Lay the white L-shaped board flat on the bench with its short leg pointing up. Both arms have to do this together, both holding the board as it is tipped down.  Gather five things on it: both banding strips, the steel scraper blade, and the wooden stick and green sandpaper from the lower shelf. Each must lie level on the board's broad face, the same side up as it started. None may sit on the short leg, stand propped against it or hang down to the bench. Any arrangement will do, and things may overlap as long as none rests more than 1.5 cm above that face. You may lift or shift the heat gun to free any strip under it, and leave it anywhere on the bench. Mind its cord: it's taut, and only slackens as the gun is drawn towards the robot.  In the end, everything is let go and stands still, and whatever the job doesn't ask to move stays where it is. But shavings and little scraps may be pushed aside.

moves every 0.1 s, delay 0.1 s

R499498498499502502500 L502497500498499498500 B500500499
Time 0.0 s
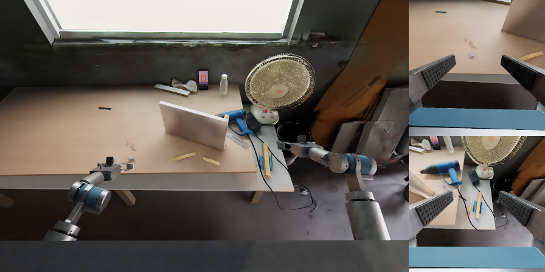C550 R595687398499566575600500501093e601640254 L399703383499568574600499502093e395643239 E500550

R501495495497504504500 L501493499496497497500
R499489489494509510500 L505485499492495493500
R497484485492513514500 L508480498489493490500
R495481482490515517494 L511472499486490487494
R493478480489517520494 L514469498483489485494
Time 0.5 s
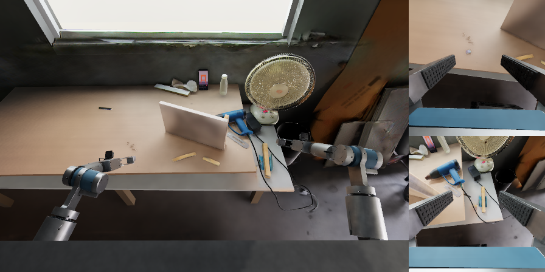C550 R592682393497574567597517485092e596639258 L402697381502578563599488511092e396641249 E500550

R493477479488518521492 L516466500482489484492
R493477479488518520500 L515466500482488483500
R493477480488518520494 L515465500482488483494
R493478479488518521500 L516465499482489484500
R493477479488518521494 L516465499483489484494e496467551
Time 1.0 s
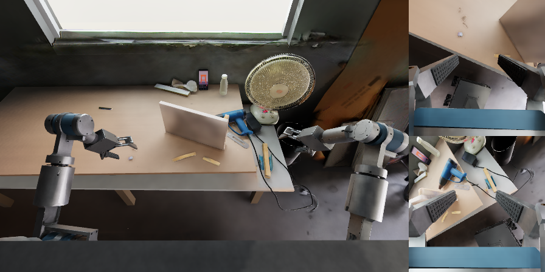C550 R586671382485584552574544449082e587635271 L411680380518592535586468539082e402632279 E500550

R493477479488518520500 L515466499482488484500e493465546
R493477480488518520493 L513466499482488484494
R492478479488518521495 L515465500482489484500
R492478479488518521494 L516466499482489484493
R493478480488518520500 L515466499482488484495
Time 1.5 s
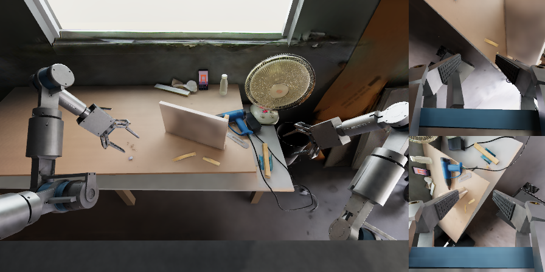C550 R580658371467585540532550420073e581628282 L421663378542590509565464567074e401613302 E500550

R493478480488518520494 L515466499482488483494
R492478479488518521495 L515466499482488483500
R492478479488518521494 L515466499482488484494
R492477480488518521500 L515466499482489484500
R493478480488518521494 L514467499482489484494
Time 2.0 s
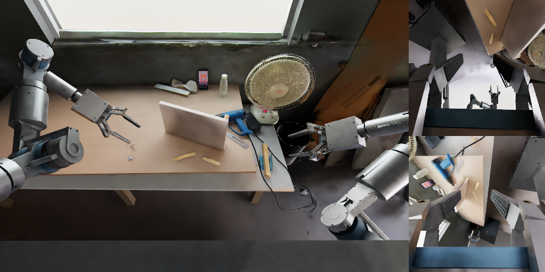C550 R575646360447577536486534407065e577623288 L430646376568573491538476589065e396595313 E500550

R492478479488518521500 L514467499482488484500
R493481481490516518494 L513471500485490486495
R494483484491514516500e496501498 L511476500487491488500e486493500
R497489489493510511500e501504496 L506484500491494492500e489500498
R500495492496506506500 L503492500494496495500
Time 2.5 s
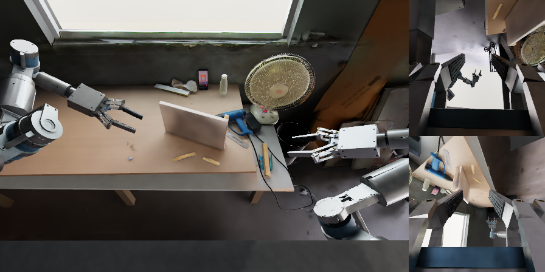C550 R569635351433563539453505412057e572620290 L437630375586550486518496598058e390585316 E500550

R502498496498504503500 L500497501497498498500
R502501499
R503502500
R503502499
R503502499
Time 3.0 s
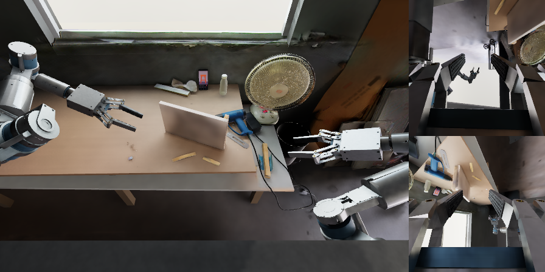C550 R569634350432561541450501414057e571620290 L438629375587547486515500599058e388585317 E500550

R503502499
R502501500
B504503501
B508506502
B512509503
B515511503
B516511504
B516511504
B516512503
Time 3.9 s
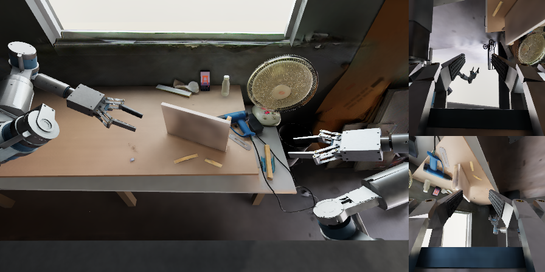C550 R571633348432561540450501413057e574619287 L440628371588547487514500599058e390584312 E500550

B516512504
B516512504
B516512504
B516512504
B516512504
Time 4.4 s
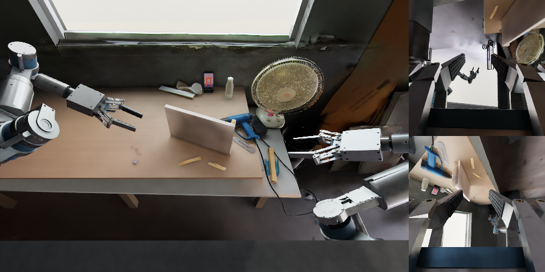C550 R571629345431561539451501413057e574616284 L439624368588547488514500599058e390580308 E500550

B516512504
B516512504
B516512503
B515511503
B515511504
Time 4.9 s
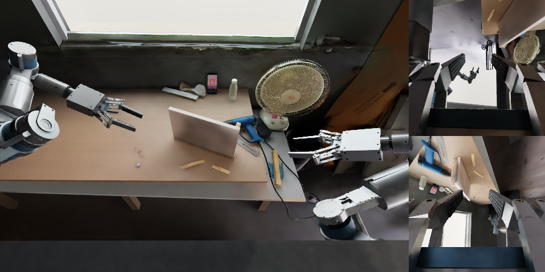C551 R573636342432561541449501414057e575622281 L442631368587547486516500599058e392587310 E500550

B516511504
B516512504
B516512504
B516512504
B516512504
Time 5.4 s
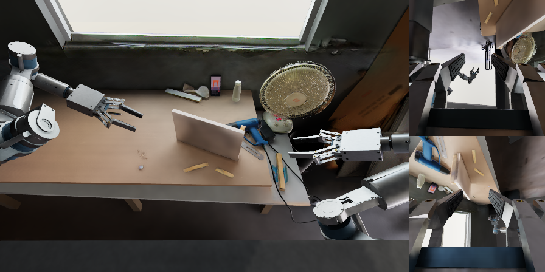C551 R569634346431561540451501413057e572621285 L437630369588547488514500599058e388585310 E500550

B516512504
B516512504
B516512504
B516512503
B516512503
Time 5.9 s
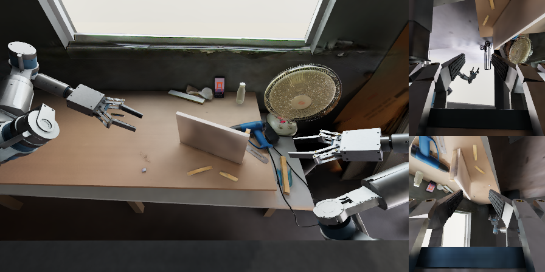C550 R571633347432561541450501414057e573619287 L439628372587547487515500599058e389584313 E500550

B516512504
B516512504
B516512504
B516511504
B516511504
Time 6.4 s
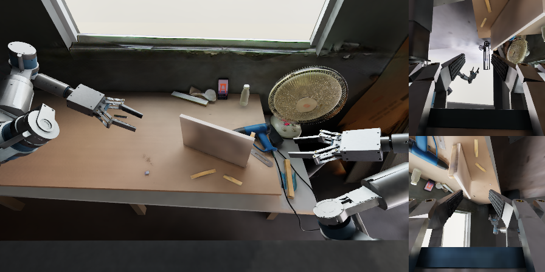C550 R571634348432561540450501413057e574620287 L440629372588547487515500599058e390585313 E500550

B516511504
B516512504
B516512504
B516512504
B516512504
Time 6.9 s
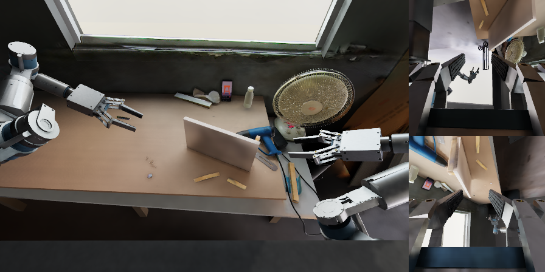C550 R574632347432561540450501414057e576618286 L442627372587547487515500599058e392583313 E500550

B516512503
B516512503
B516512504
B516512504
B516512504
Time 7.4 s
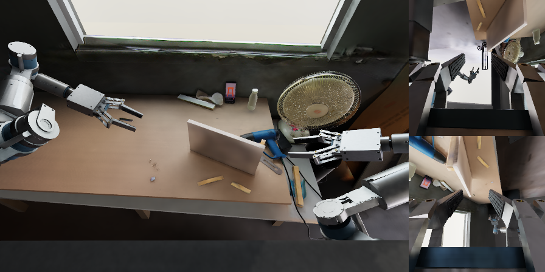C550 R573628346432561540450501413057e576614286 L441623371588547487515500599058e392579311 E500550

B516512504
B516511504
B516511504
B516511503
B516512504
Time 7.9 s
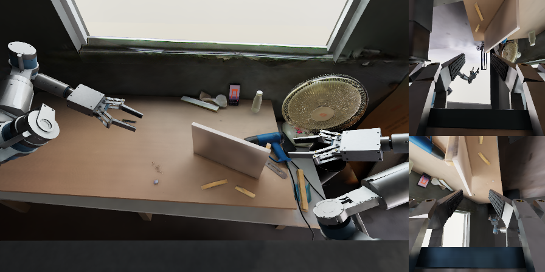C550 R570632348432561540450501414057e572618287 L438627372587547487515500599058e388583314 E500550

B516512504
B516512504
B516512504
B516512504
B516512504
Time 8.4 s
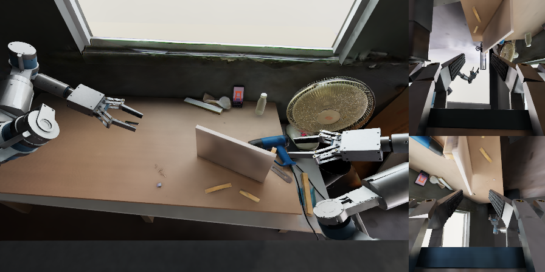C550 R575632348432561541449501414057e577618287 L444627373587547486516500599058e394583315 E500550

B516512504
B516511504
B516511504
B516511504
B516512504
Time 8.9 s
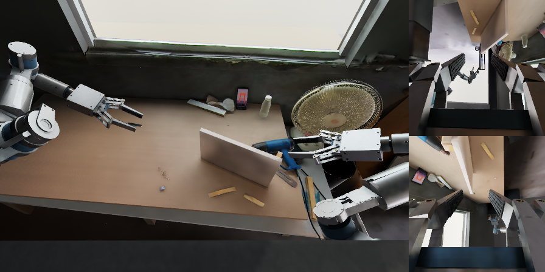C551 R570633345432561541449501414057e572619285 L439628371587547486516500599058e388584313 E500550

B516512503
B516512503
B516512504
B516512504
B516512504
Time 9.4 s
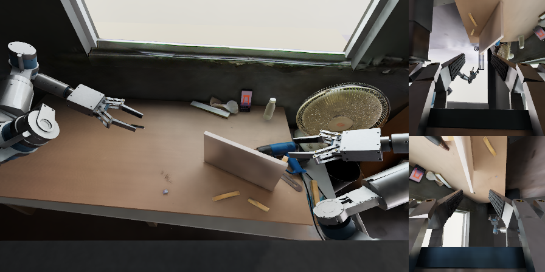C551 R572634345432561541450501414057e574621284 L440629370587547487515500599058e390585311 E500550

B516512504
B516511504
B516511504
B516511504
B516512504
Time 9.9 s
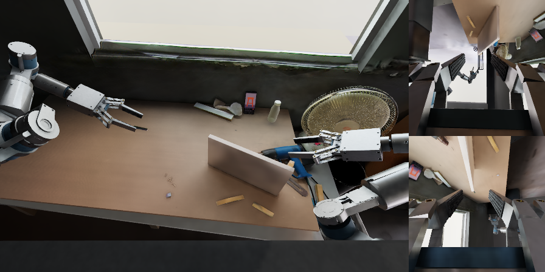C551 R575634346432561541450501414057e577620285 L443629371587547487515500599058e393585312 E500550

B516512504
B516512504
B516512504
B516512503
B516512503
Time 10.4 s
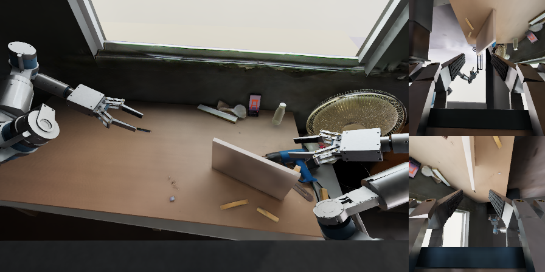C550 R572632348432561540450501414057e574618288 L440627373587547487515500599058e390583314 E500550

B516512504
B516511504
B516511504
B516511504
B516512504
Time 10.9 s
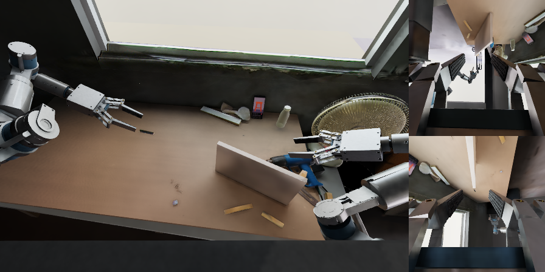C550 R573631348432561540450501413057e575617288 L441626372588547487515500599058e391582313 E500550

B516512504
B516512504
B516512504
B516512504
B516512503
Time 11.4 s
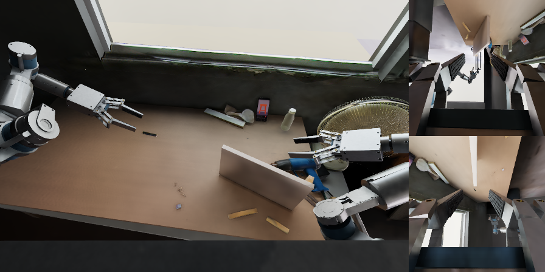C550 R571632349431561540451501413057e574618289 L439627373588547488514500599058e390583313 E500550

B516511503
B516511504
B516511504
B516512504
B512509503
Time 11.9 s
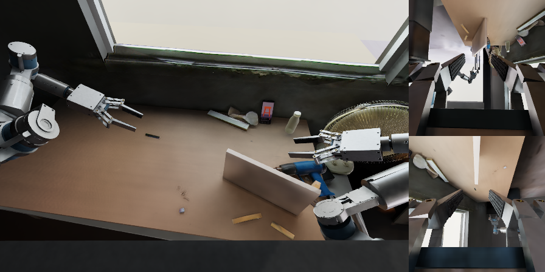C550 R573631347432561540450501413057e575618286 L441626372587547487515500599058e391582312 E500550

B508506502
B504503501
hold
hold
R500507500e501507501 L500507500e501510499
R500513500e501513501 L500514499e501517499
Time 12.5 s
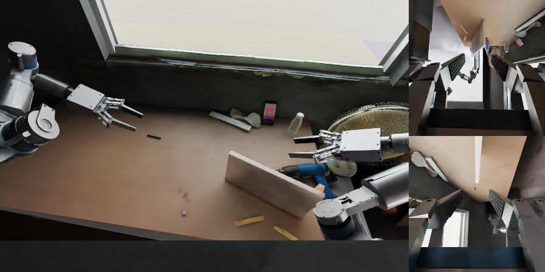C551 R575635349432561541449501414057e577622288 L443630374587547487515499599058e394587315 E500550

R500518500e501517500 L500519499e501520499
R500518500e501518502 L500518500e502520500
R500519500e501520503 L500519500e502521501
R500519500e501519501 L501518500e502519500
R500518500e501518500 L500518500e501519500
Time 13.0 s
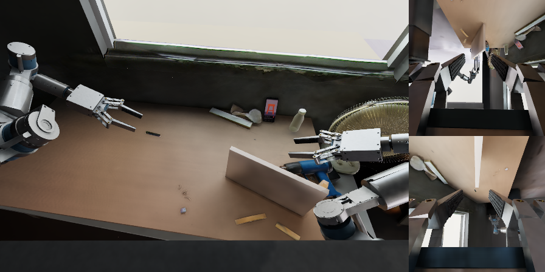C550 R573632348432561540450501413057e575618287 L440627371587547488514500599058e391583311 E500550

R500518500e501517500 L500518500e500519500
R500519500e501517500 L500519500e500519499
R500518500e501517500 L500518500e501518500
R500518500e501518500 L500518500e501519500
R500518500e501517500 L501518500e501519499
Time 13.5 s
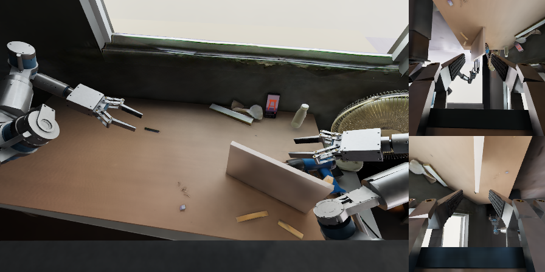C549 R574631349432561541449501414057e575617288 L442626375587547487515499599058e392582316 E500550

R500518500e501517500 L500519500e500519499
R500518500e501517499 L500519500e500519499
R500519500e501518499 L500518500e501519499
R500513500e501511500 L500512499e502513500
R500507500e501505500 L500507499e501507499
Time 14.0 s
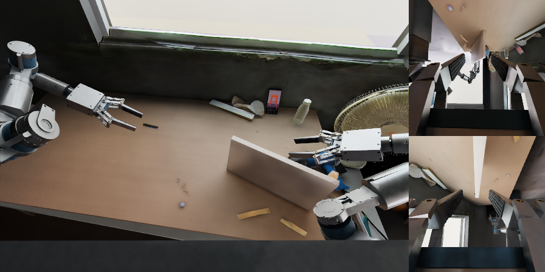C550 R573633342432561540449501414057e575619282 L441628367587547487515499599058e391583308 E500550

R500503500e501502500 L501503500e501504500
R500503500e501503501 L501503500e501504500
R500503500e501503502 L500503500e501505500
R500503500e501504502 L500503500e501505500
R500503500e501504503 L500503500e502506500
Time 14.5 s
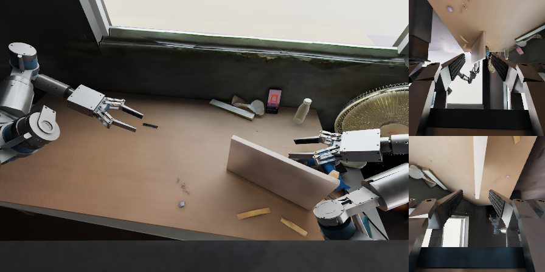C549 R573632348432561540450501414057e576618287 L441627373587547487514500599058e391583313 E500550

R500503500e501505503 L500504500e503507501
R500504500e501504501 L500505499e502506500
R500503500e501503500 L500503500e501504500
R500503500e501503501 L500503500e501504500
R500503500e501503502 L500503500e502505500
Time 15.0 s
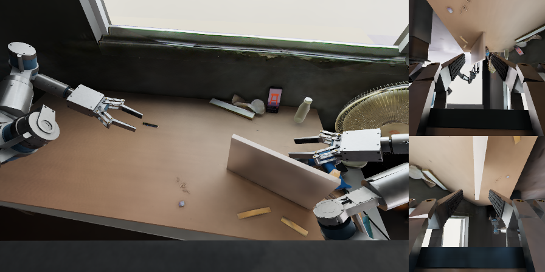C549 R573632348432561540450501414057e576618288 L441627373587547487514500599058e391583313 E500550

R500503500e501504502 L500503500e503506500
R501504500e501504501 L500504499e502506500
R500503500e501503500 L500503499e501505499
R500502500e501502501 L501502500e501504500
Re501501501 Le501502500
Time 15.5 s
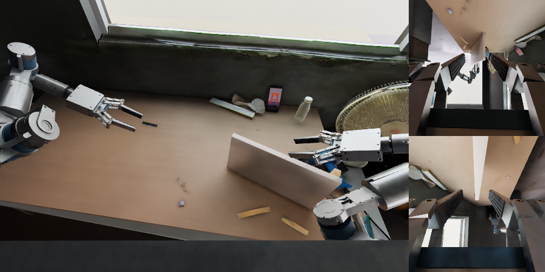C550 R573630347432561541449501414057e576616286 L441625372587547487515500599058e392581312 E500550

Re501501502 Le502502500
Re500501502 Le502502500
Re500501502 Le501502500
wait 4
R496506500
R493511501
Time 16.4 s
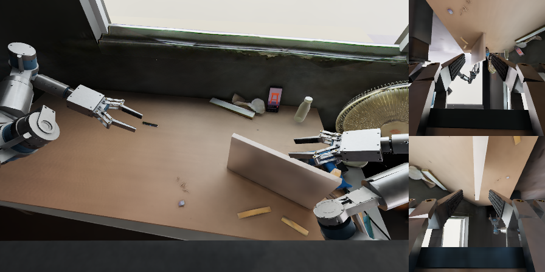C550 R573630347432561541450501414057e575617285 L441625371587547487515500599058e392581312 E500550

R491518501
R489523502500501500500e494516477
R492524501499501500494e499518475
R497523499500500500494
R500521499500500500492
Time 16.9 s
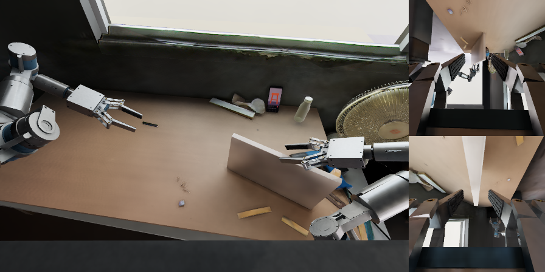C550 R569640347432561541449501414053e573622277 L441625371587547487515500599058e392581312 E500550

R500521500
R500516500e505510485
R500511500e507510486
R501506499500500500460
R500502499500500500460
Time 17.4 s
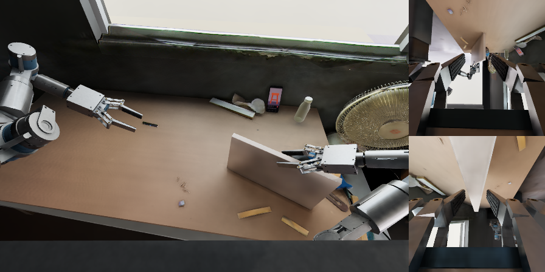C550 R569647348432561541449501414041e574625271 L441625371587547487515500599058e392581312 E500550

R500501500500500500465
R500501500500500500480
R500501500500500500480
R500501500500500500480
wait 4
R500497500
R500493500
R496487501
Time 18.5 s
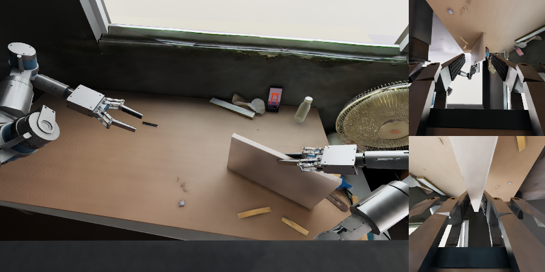C550 R569648347432561541449500414021e574625271 L441625371587547487515500599058e392581312 E500550

R491483502
R475488507501496500490e498500500
R461495509500494500490e494502496
R454498510501493500490 Le495506497
R452499511501493500490 Le494506497
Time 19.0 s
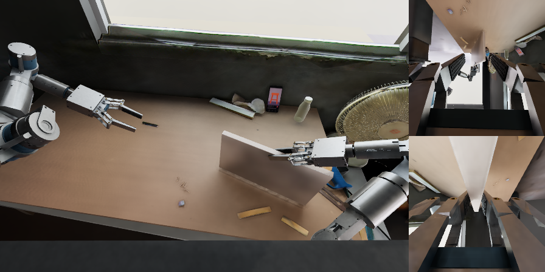C550 R558643349431562537453499412021e572625271 L442625371587547487515500599058e392581312 E500550

R451499511501493500490 L499502500
R451499511500493500490e493500498
R451498511500493500490e499501499
R451499511501493500490
R451499512501493500490
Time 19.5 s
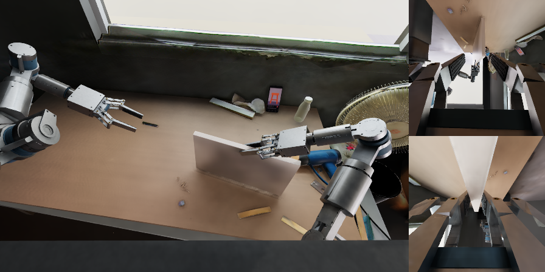C550 R533643355427562528464499407021e566623271 L442625371587547487515500599058e390582312 E500550

R451498511500493501490e498496507
R451498511500493501490e503498508
R452499512501493500490 Le496505497
R452498512501493500490 Le495506497
R451497511501493500490
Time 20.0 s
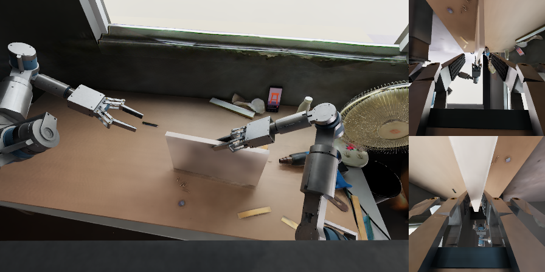C550 R507644361424562518476499403021e563619276 L442625371587547487515500599058e389582311 E500550

R453499511501494500490e503492516
R455500511501494501490e508493518
R471507508500496501490
R485513505
R493512502
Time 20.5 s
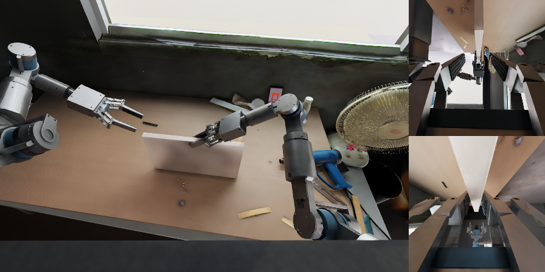C550 R487646365422562511485500401021e562615282 L442625371587547487515500599058e389583311 E500550

R497509501e513506502
R500506500500499500514e516507503 L500503500
R501503500 L500505500
R501497501501500500520 L501510501
R500492500500500500511 L502514501
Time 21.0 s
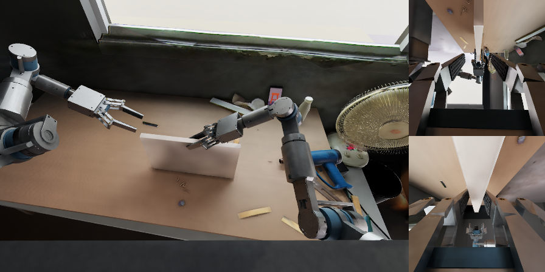C550 R485648366422561511486500401033e566616283 L442627372587547487515500599058e388583311 E500550

R500481500500500500515e508498508 L501516502e491496500
R500470500500500500511e510496512 L501517502e489490502
R509471499501500501515 L500513501
R517473498501500502510 L500507501
R536484496501500506514 L500502501
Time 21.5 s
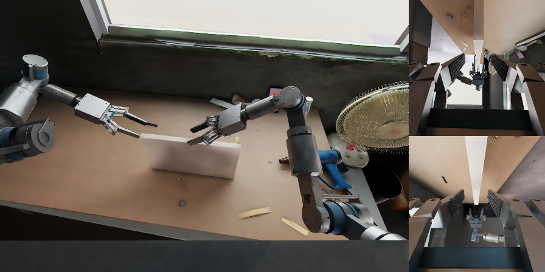C550 R488637365421560511486500401054e570616285 L442635372587547487515500599058e385581311 E500550

R550493493502500509510e531519491
R557500491501500509515e535521488
R558499491501500509510
R556500493501501509514
R552501493501501509509
